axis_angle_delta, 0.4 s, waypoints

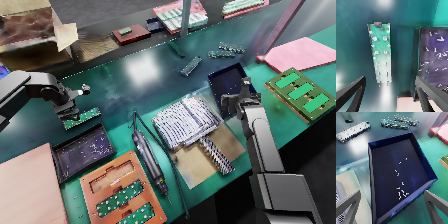R 598 -277 129, 81 -11 -57, -3 -99 14, 99. L 536 416 106, -1 -1 -100, -87 -50 1, 76. Base. Camera 219 23 660, 50 -1 -87, 0 -100 1

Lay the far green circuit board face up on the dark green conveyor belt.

left position: -0.2 -0.1 -0.1; rotation: -0.63 0.73 -0.26 0.2; gripper: 7.8
base: 0.0 0.0 0.0
